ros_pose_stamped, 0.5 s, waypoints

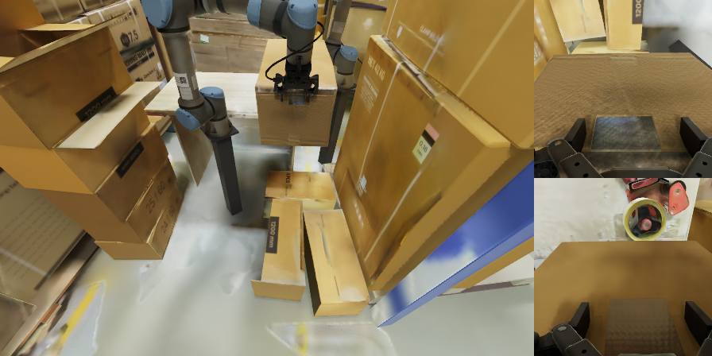R -17 -17 328, -23 19 -95, -64 -77 0, 88. L -452 334 328, 23 -19 -95, 63 78 0, 88. Camera -1054 850 745, 58 -37 -72, -56 -83 -2
right_pose: {position: {x: -0.0172, y: -0.0174, z: 0.3284}, orientation: {x: -0.930, y: 0.335, z: 0.142, w: 0.050}}
right_gripper: {position: 0.0876}
left_pose: {position: {x: -0.4521, y: 0.3344, z: 0.3277}, orientation: {x: 0.331, y: 0.931, z: -0.049, w: 0.143}}
left_gripper: {position: 0.0876}

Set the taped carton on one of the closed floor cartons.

right_pose: {position: {x: -0.1213, y: 0.0669, z: 0.3268}, orientation: {x: -0.930, y: 0.334, z: 0.146, w: 0.053}}
left_pose: {position: {x: -0.5525, y: 0.4168, z: 0.3245}, orientation: {x: 0.330, y: 0.931, z: -0.050, w: 0.146}}
